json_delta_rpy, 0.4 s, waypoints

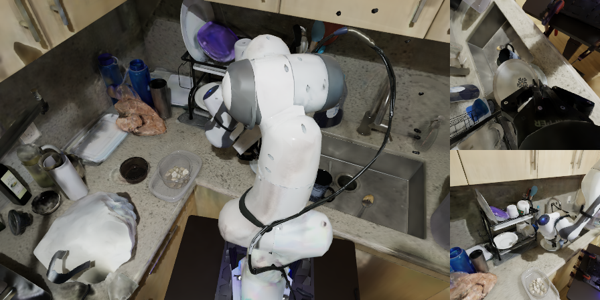R 406 43 114, -3 -54 -84, -63 67 -41, 8. Camera -328 55 997, 65 11 -75, 16 -99 -1

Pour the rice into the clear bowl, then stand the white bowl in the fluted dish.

{"arm": {"position": {"x": 5.7, "y": 0.1, "z": -39.9}, "rotation": {"roll": -1.4, "pitch": -0.7, "yaw": -0.4}, "grip": 0.00}}
